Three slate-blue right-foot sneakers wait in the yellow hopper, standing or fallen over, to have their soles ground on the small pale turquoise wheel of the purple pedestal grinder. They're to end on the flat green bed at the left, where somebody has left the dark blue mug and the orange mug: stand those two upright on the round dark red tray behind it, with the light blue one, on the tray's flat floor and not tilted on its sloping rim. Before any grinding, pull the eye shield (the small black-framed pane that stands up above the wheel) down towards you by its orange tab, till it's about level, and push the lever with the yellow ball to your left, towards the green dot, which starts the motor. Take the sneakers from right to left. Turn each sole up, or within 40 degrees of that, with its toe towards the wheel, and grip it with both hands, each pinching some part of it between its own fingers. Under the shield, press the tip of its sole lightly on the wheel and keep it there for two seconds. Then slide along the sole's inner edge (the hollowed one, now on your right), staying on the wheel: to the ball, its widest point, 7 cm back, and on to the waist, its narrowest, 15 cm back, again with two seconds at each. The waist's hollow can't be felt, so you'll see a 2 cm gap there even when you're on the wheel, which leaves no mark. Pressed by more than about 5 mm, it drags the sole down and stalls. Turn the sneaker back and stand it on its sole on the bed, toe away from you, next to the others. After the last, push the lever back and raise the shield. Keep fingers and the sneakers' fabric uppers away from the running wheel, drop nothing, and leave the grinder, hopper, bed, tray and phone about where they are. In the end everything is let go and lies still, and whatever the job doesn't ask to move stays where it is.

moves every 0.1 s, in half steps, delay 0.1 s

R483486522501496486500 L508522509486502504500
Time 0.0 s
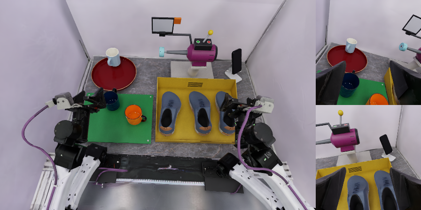C560 R582639348518488598598510483083 L434640353498476597593464493083

R467474543502492471500 L516544519471504506500
R466472545503490470500 L516544519471504506500
R456458556506486464500 L518552519465504507500
R454438555513482462500 L515548514465502507500
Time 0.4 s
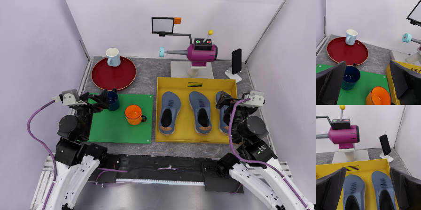C560 R579641353515490598599497484083 L437647356501488599594467495083

R462430541518482471500 L510528506474502504500
R457424549518482468473 L514534508470502504460
R456420552521480464473 L514542508465502504460
R463420540522484471480 L512528505474500504461
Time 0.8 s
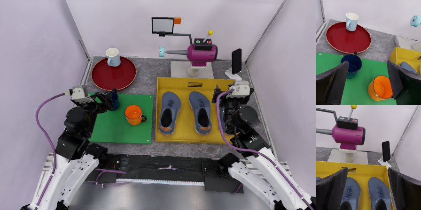C560 R574639362507490599597479491067 L440655358504506600595470498059

R460422549522482466500 L517534506468502505488
R457424553523480463500 L518540503466502506493
R466422541523484472500 L511524503474498504500
R460422549525482467500 L515534502470498504500
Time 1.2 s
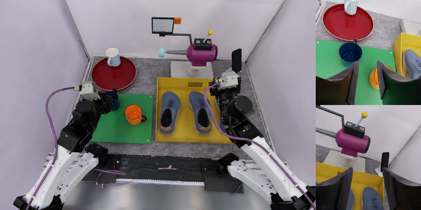C560 R569635371498488599593462497056 L443663359506525597597475500034

R454422553525480464500 L517540501468498505500
R465420539525482471500 L514524501476498503500
R464414545528482469500 L517530501473498505500
R460418549530480464500 L519536500469498507500
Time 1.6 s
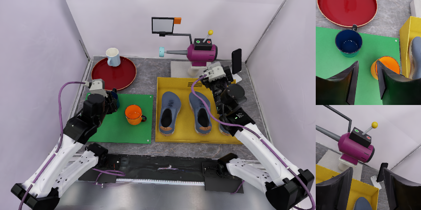C560 R563634380489489599584446503056 L446672360506542591598480503034

R468420540529484471500 L516520500477498504500
R461424548529482467500 L521528499473498505500
R460426549530482464500 L521536497469496507500
R468420540530484473500 L517520497477496504500
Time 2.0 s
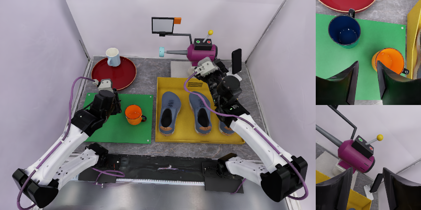C560 R557631389479488597573433507056 L450680359505557582599485505034

R463424547530482468500 L524530497473496505500
R461430551531482466500 L525536495469496507500
R468426540530484473500 L521518497479496503500
R463432547532482467500 L527524495474498504500
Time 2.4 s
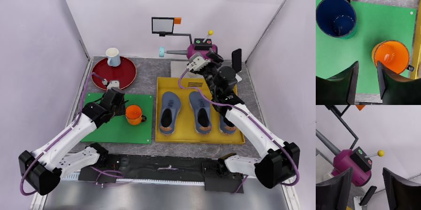C560 R552628398470487594561421508056 L454688359501571570599492507034

R462436550531482463500 L530536492469498507500
R470430539532484472500 L525522492476498503500
R466434548533482469500 L519506496486498499500
R462440550532482465500 L507488496497498495500
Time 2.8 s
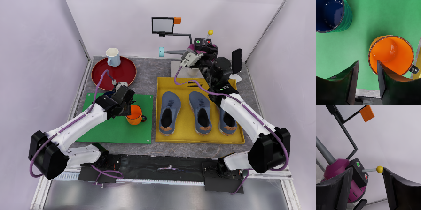C560 R547627407461488591546412508056 L457696358496581558600500507034

R456434563538478459500 L504478500503498494500
R453440570538478454500 L505476501503498494500
R465448544532482465500 L505476501503498494500
R469450537532482467500 L504480502504498495500
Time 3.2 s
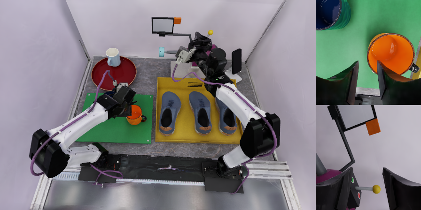C560 R541625419451488586528404503056 L458696357496582557600499507034

R471452529529484471500 L503488501
R472452535529484471500
R480462526524488479500
R484472521521490481500
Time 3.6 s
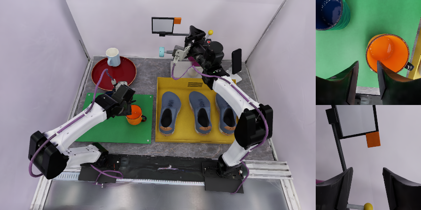C560 R536623425443487581515401495056 L458694357498581558600497508034

R486470515518490483500
R487462517519490484500
R490464515518492487500
R494468513516492488500
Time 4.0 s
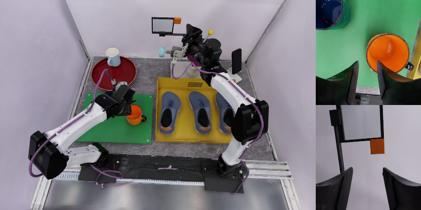C560 R533624429439489579506401491056 L458694357498581558600497508034

R494472513514494489500
R494470513514494489500
R495468512515494491500
R497468506515494494500
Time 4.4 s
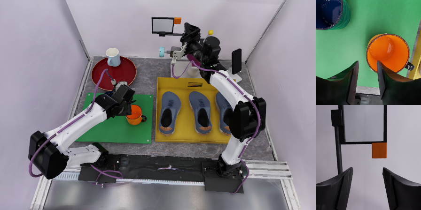C560 R532624431437490577501401488056 L458694357498581558600497508034

R501468502512496497500
R502468499511496498500
R503466498510498501500
R503466498510498501500
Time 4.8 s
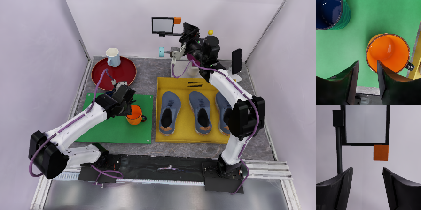C560 R531624432436491576499401487056 L458694357497582558600497508034

R503464498510498501500
R503468498509498499500
R503478498507498500500
R502492499
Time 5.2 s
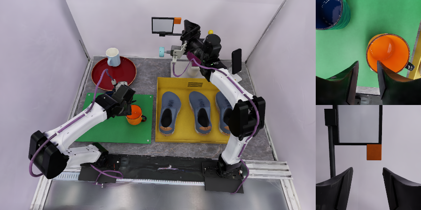C560 R531620432435488575499401484056 L458694357497582558600497508034

hold
hold
hold
R489494513 L499514505
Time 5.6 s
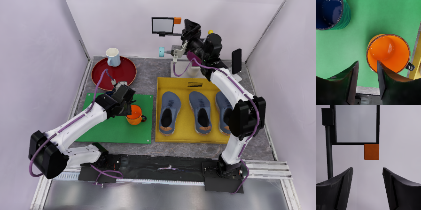C560 R531620432434487575499402483056 L458694357497581558600498509034

R480488526 L497528511
R480488526 L497530511
R477494523 L495542508
R478500518495500499500 L492546502
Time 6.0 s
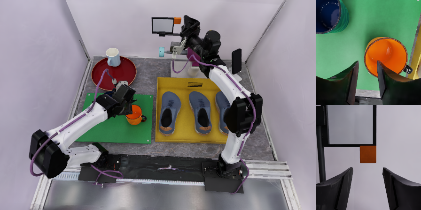C560 R530617435435485574500402480056 L459695359498580560600496508034

R475500520495500499500 L494548501
R476504514495500499500 L495540499
R477508512492500498500 L495536499
R478510511492500498500 L494534497
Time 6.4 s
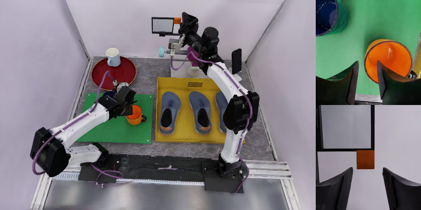C560 R528616438434485574500402480056 L459698360497580560600497509034

R479506512495502499500 L492538495
R479506512 L491542493494502501500
R478508513495502499500 L494542494494502501500
R483508510493502500500 L494536494494502501500
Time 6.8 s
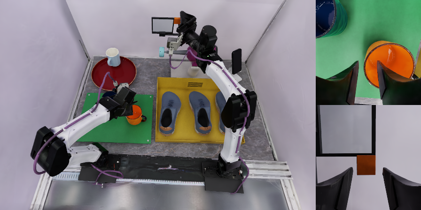C560 R526616440433485573500402480056 L459701361497580560600497509034

R489508504493504500500 L495528491494502501500
R493508500493504500500 L495524491496502500500
R493506500496504500500 L494522490494502501500
R493504500 L493522488494502501500
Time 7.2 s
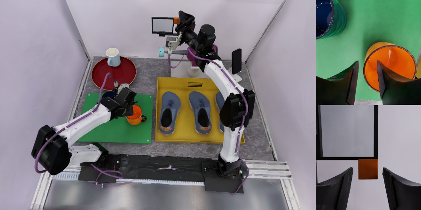C560 R525616441433486573500402481056 L459702361497580560600497509034

R495504499 L491522489494502501500
R495504499 L493520488493502500500
R497504499 L496512493
L502504496
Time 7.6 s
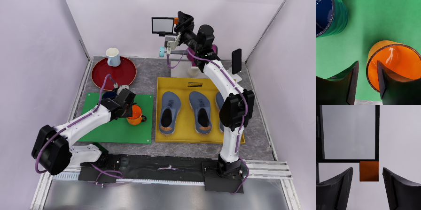C560 R524617441434487574499402482056 L457705360496581558600498509034

L503500498
hold
R502496499
R501496497
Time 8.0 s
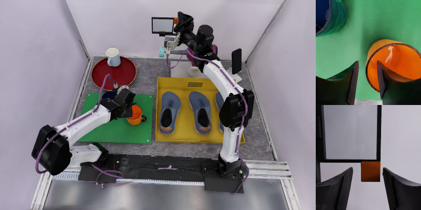C560 R524617441435487575499402483056 L458705360498582557600497508034

R501496497
R501496497
R501496497
R501496497
R501496497500500500465 L500498500501500502466
R501496497500500500465 L500498500501500502466
R502496499500500500475 L500498500501500502478
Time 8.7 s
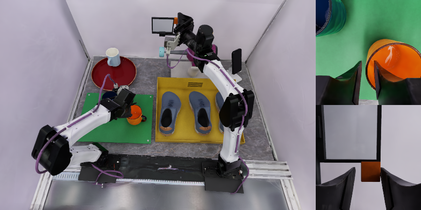C560 R524617441435487574499402482038 L458705360498582557600497508014

R500508500496500498492 L497500499501500502495
R500508500496500498492 L497500499501498502495
R500508500497500499492 L497500499501498502495
R499508494499498498490 L497470499
R499510487503498498490 L497440499
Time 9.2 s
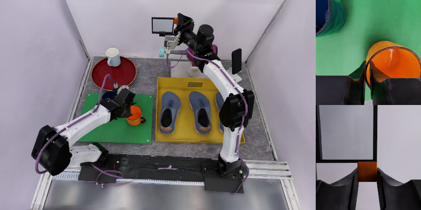C560 R524616441435486574500402481030 L458705360498582558600497508006

R498510485 L496436500
R499512479506498499490 L503412524
R500514477508498498490 L507400547508498493495
R499514479506498499490 L509416543508498493495
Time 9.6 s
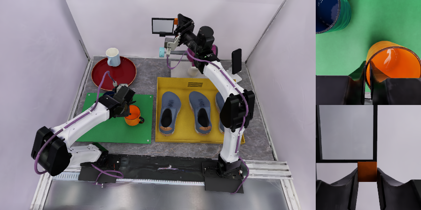C560 R524616439435484574500402478030 L457699359496583555600500508006

R498516480503498498490 L506432561505496492495
R498518480503498498490 L503454572501498495495
R497520479 L502456585500498493495
R498522478503496498490 L505450602504500491495
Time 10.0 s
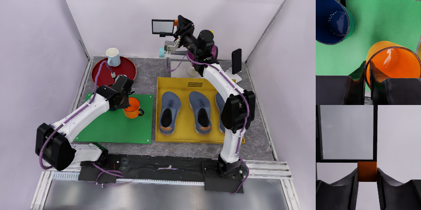C560 R524616437435480573499404472030 L456692366493583555599501511006

R497524479 L507446605509502488495
R497526479502496499490 L506446608509502488495
R497528479496496500490 L499452608509502488495
R498530478491496501490 L493454609509502488495
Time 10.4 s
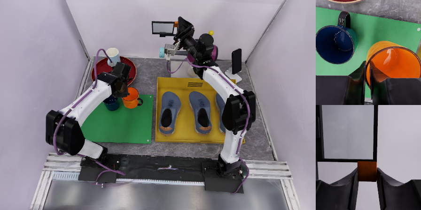C560 R525616435435476572498406467030 L454688380492584553599500514006

R497532479487496501490 L487456608511502487495
R497534479484498500490 L478460604510504489495
R498534480482498501490 L469466600510504489495
R496536481480498502490 L462468597511504491495
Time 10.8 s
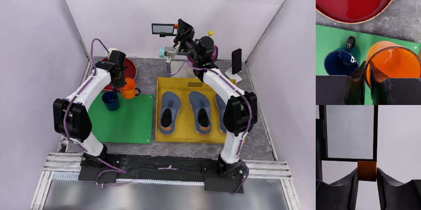C560 R525618433434477572498406467031 L449686393493585553599499516006

R496536481478498502490 L454474590509506492495
R496538481476498503490 L449476586510506494495
R496540481476498503490 L445480584510508494495
R495542484476498503490 L441482581510508494495
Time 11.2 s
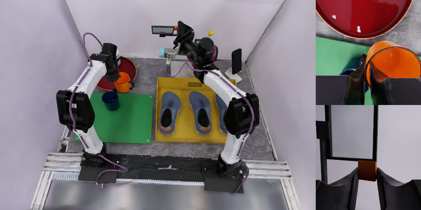C560 R524619431435479573498404471031 L439688404491585551598499518006

R495542484476498503490 L437484579511508496495
R496544486478498502490 L436486580513508495495
R497542488480498502490 L458480562514508496495
R496542489480498502490 L458478567516508495495
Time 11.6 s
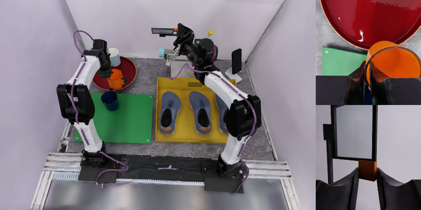C560 R524621429435483574499403476030 L428691411491587549598500518006

R497542490482500501490 L455478573518508494495
R497544490481500500490 L444478586519508496495
R497548490481500500490 L432484589519504496495
R497548490481502500490 L429490588520506498495
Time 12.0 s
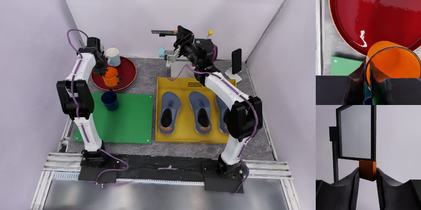C560 R524623428434485574500402480028 L419693417490587549598501518006

R498548492483502499490 L441488584520506495495
R499550494481502500505 L456498575520508495495
R499552494481502500500 L470506567523508496495
R499554494481502500509 L486518555520508495495
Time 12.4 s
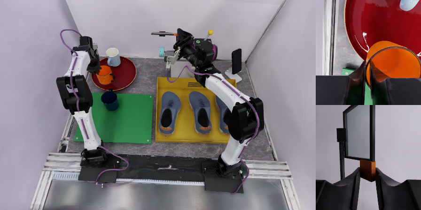C560 R524625427434489575500401485025 L409698424489587549598502518006

R500500500500500500500 L500500500500500500495
R500500500500500500500 L500500500500500500495
R502488499 L501494497
R499486498 L500488507
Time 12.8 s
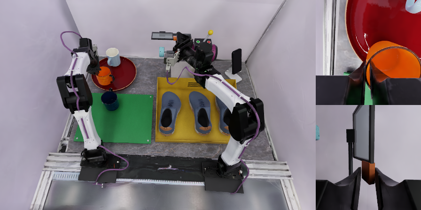C560 R524629426434493575499400490024 L408701425489587548598502518006

R499484498505500501500 L504488511506502499495
R499482498506500503500 L504488511505502497495
R500484500505500501500 L504488511505502497495
R502482499506500503500 L504488511507502496495
R502482499506500503500 L504488511508502498495
R499482498506500503500 L503488512506500499495
R498490497504500502500 L506500529514504496495
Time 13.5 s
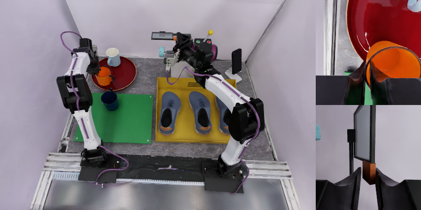C560 R524630426434494575499400491024 L407701424488587548598503518006

R500500496 L506510545522506494495
R500510496499502503500 L507526551525508492495
R500518496497502502500 L506536545521506492495
R499522494 L504534537518506494495
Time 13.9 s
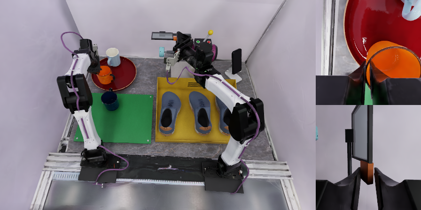C560 R524629426434492575499401489024 L408703428491584553599500517006

R499528494492500502500 L499520531514504496495
R498536492489500502500 L497512523510502497495
R500534493489500502500 L498506515508502498495
R500538493489500502506 L497506511505502497495
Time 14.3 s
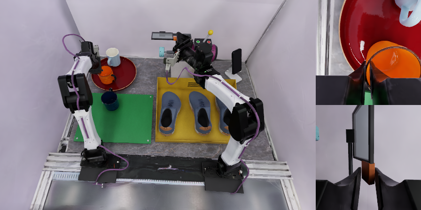C560 R524630426435493575500401490024 L409706431493582557599498515006

R500538493489500502506 L497506511
R500538493489500502500 L498508508
R500538493489500502500 L497508506
R500538493488500500500 L496506505
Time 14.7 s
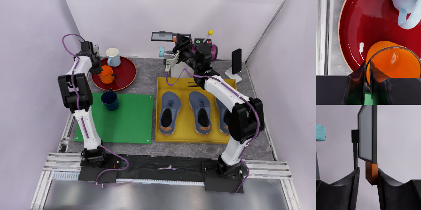C560 R524632426435494575500400492030 L409706432494581558599497514006

R500536493488500500500 L498502501
R500532493491500501500
R500532493491500501500
R500530493491500501500
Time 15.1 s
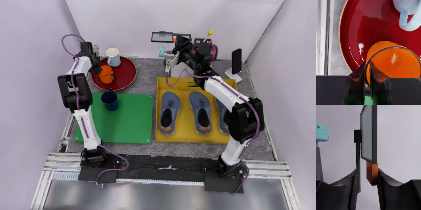C560 R524634426435495575500400494030 L409707433494581559599497514006

R500526493491500501500
R500522493493500500500
R499520494493502500500
R499512494
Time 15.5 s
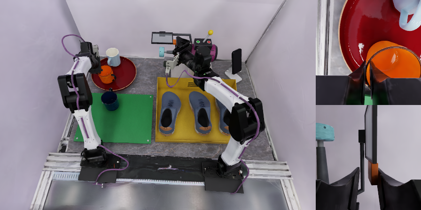C560 R524636426435497576500400496030 L409707433494581559599497514006

R498506497
hold
R503502501
R501504502
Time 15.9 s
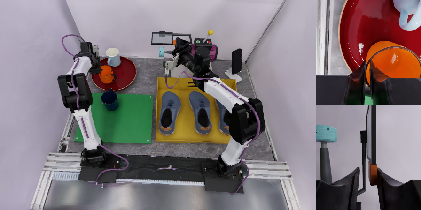C560 R523637425435497576501400497030 L409707433494581559599497514006

hold
hold
hold
hold
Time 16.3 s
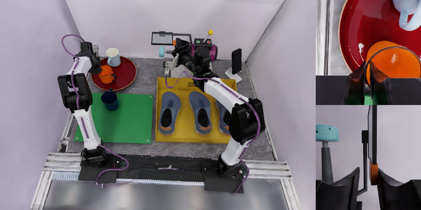C560 R524637425435498576500400498030 L409707433494581559599497514006

hold
hold
R513494487503500501511 L499506498
R524488474503500501511 L500512496498498501495
R541488455501498502508 L499516494
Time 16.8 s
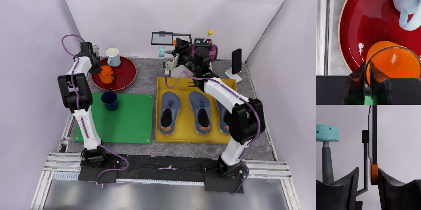C560 R524638424435499576500400499037 L409707432494581559599497514006

R550480443 L497516495499498503495
R557480450498500508500 L495512499499498503495
R551486461495500515500 L494512501
R538494482486502527500 L493512500
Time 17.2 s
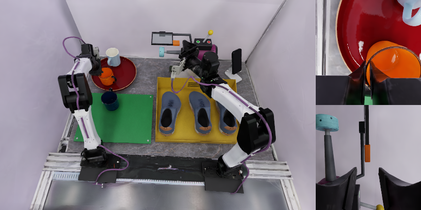C560 R532634416437497578502400498041 L409710431495582557599497514006

R531504498476502535500 L495512499
R530502508473504541500 L494512497498498504520
R534496510472506547500 L495512496498498504520
R540488509473510549509 L494512494497498502518
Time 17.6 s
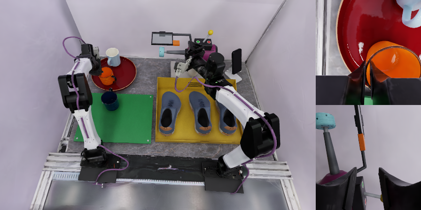C560 R537634415439496579517402507041 L409709432494581558599497514015

R541480506475510552509 L495514491495496503500
R544478507475512552506 L495492491495496503500
R545478508475512552500 L496470493
R543478510475512552500 L498448492
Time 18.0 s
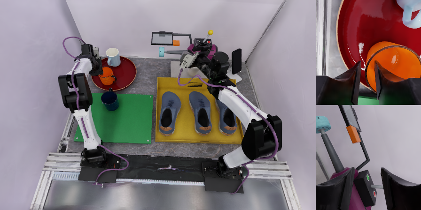C560 R542634415444493583538410519049 L409710431494581558599497515025

R543476510475512552500 L499426494
R541470506476512554500 L501406490
R540466504479514554500 L505396476
R540464504480514553500 L521400453
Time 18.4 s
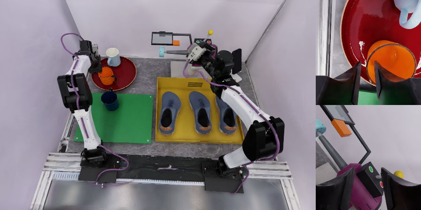C560 R547634415451493587559424527049 L408704431494582557599497515025

R540466504481512551500 L537400436
R534470506485510541500 L536416444
R531474505486510536500 L547444435
R528476504488508535500 L553472429497498499500
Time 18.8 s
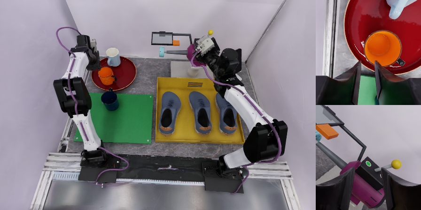C560 R552633415458493590575442530049 L412690426493580559599498515025

R530474503488508535500 L558492417494496501500
R535472505489510537500 L560484420498496501509
R536472506489510537500 L558468429506496503509
R534470506491510536500 L555464432510494501506
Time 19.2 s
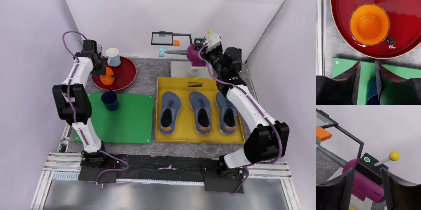C560 R555633415463494593585457531049 L421690413494583556599498513030

R532472507489510537500 L551468433511494503500
R532474507489510537500 L552474434510494501500
R532474507489510537500 L550478435510494501500
R531476509491510536500 L548488432510494501500
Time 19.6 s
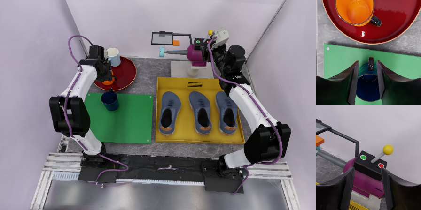C560 R559633415468495595592473530049 L431687402494581559599498512033

R530476512491510536500 L547498430510494501500
R529474513490508534500 L544504432507494500500
R522476513494506525500 L527500459507492500500
R518482515493506523500 L521506469507492500500
